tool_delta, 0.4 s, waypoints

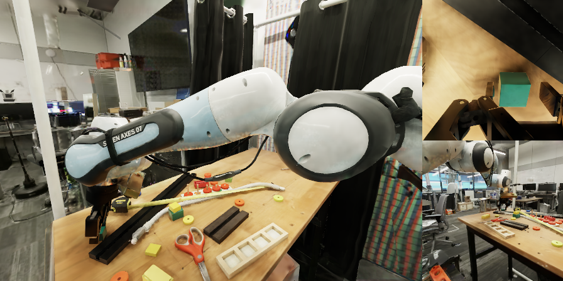R -338 376 423, -21 97 -7, 26 -2 -97, 54. Camera 395, -1 24 97, 100 3 0

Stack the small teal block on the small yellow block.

R495497501502498502460
